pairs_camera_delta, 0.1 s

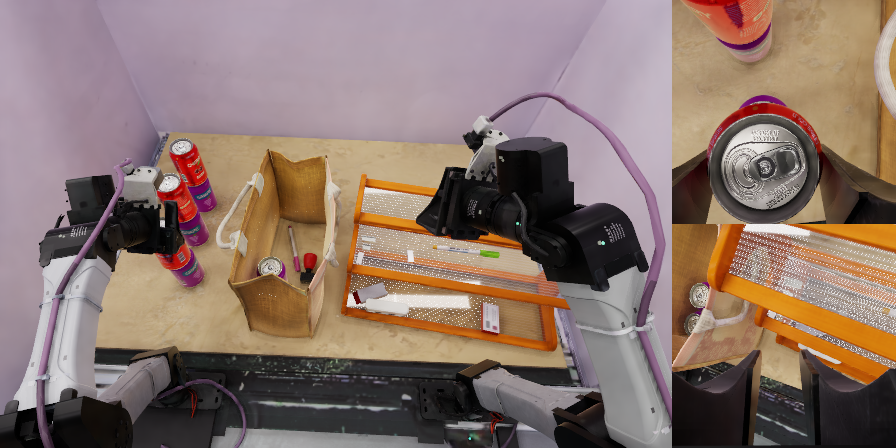R 155 -12 602, -40 -24 88, 91 4 42, 26. L -356 27 760, 8 -16 98, 99 8 -7, 67. Camera 860, 2 -55 -83

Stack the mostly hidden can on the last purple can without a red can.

R: position x=+0 y=+0 z=+0 grip=-1 | L: position x=-1 y=-6 z=+3 rotation rx=+1.3 ry=+0.6 rz=+0.3 grip=-17
